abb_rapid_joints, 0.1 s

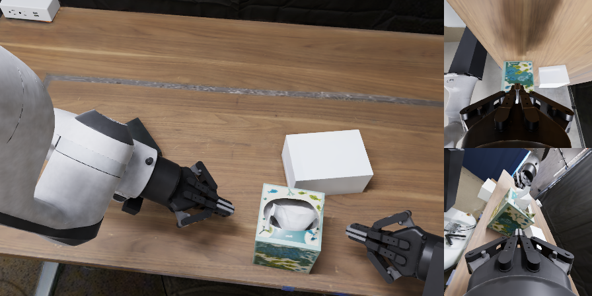R joints -14 7 -15 -159 84 111 104, 372 -227 113, 43 81 -40, 74 -7 67, 1. L joints -10 11 1 -145 -80 121 -73, 395 12 115, -7 -84 -53, 100 -9 1, 1. Camera 88 -16 796, 54 5 -84, 10 -100 0
T_ROB_R: MoveAbsJ [-13.6,6.8,-14.8,-158.9,84.1,110.7,103.6], vmax, fine, tool0;
T_ROB_R: g_MoveTo 1.4;
T_ROB_L: MoveAbsJ [-10.0,11.2,0.7,-144.8,-79.7,120.5,-72.8], vmax, fine, tool0;
T_ROB_L: g_MoveTo 1.2;

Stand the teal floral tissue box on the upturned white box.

T_ROB_R: MoveAbsJ [-12.2,6.2,-12.8,-159.7,87.0,111.9,103.7], vmax, fine, tool0;
T_ROB_R: g_MoveTo 0.4;
T_ROB_L: MoveAbsJ [-11.1,11.5,-1.1,-144.5,-82.1,122.0,-73.3], vmax, fine, tool0;
T_ROB_L: g_MoveTo 0.1;
